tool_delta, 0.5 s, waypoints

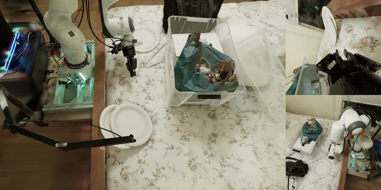R -52 963 645, 17 44 -88, -37 86 36, 31. Camera 1068, 1 89 46, 100 -1 0

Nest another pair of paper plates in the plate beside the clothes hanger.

R534492659502507495499
